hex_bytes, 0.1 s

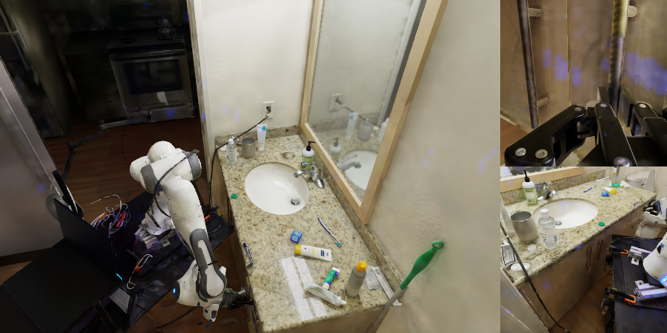R 4 1292 662, 80 57 18, 56 -82 12, 17. Camera 1211, 0 64 77, 100 0 0

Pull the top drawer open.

8047E67DF800800800FFF
